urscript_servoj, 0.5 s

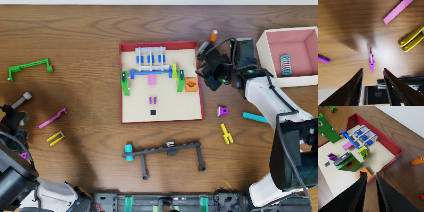R joints 8 101 63 -15 -28 -32, 418 -114 110, 45 54 -72, 77 -64 0, 20. L joints 47 100 64 -60 -5 54, 171 467 57, -14 -1 -99, -9 -100 2, 43. Camera 24 27 900, 32 0 -95, 0 -100 0
servoj([0.1454, 1.7659, 1.0955, -0.2697, -0.4959, -0.5654]) # right
rq_move(200) # right
servoj([0.8227, 1.7539, 1.1251, -1.0397, -0.0893, 0.9364]) # left
rq_move(135) # left

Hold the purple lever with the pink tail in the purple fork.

servoj([0.8408, 1.7426, 1.1075, -1.0328, -0.1085, 0.9203]) # left
rq_move(133) # left
